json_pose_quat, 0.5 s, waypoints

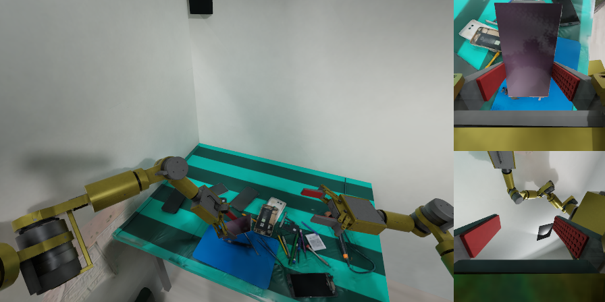R 441 -212 329, 1 97 26, -100 1 0, 81. L 538 -26 86, -4 -62 -79, -99 10 -3, 68. Base. Camera 57 0 776, 81 0 -58, 0 -100 0
{"right": {"position": [0.441, -0.212, 0.329], "rotation": [0.565, -0.429, 0.431, 0.557], "gripper": 0.081}, "left": {"position": [0.538, -0.026, 0.086], "rotation": [0.234, 0.630, -0.704, 0.229], "gripper": 0.068}, "base": [0.000, 0.000, 0.000]}

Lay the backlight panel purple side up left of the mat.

{"right": {"gripper": 0.083}, "left": {"position": [0.558, 0.145, 0.057], "rotation": [0.067, 0.586, -0.805, 0.067], "gripper": 0.061}, "base": [0.000, 0.000, 0.001]}
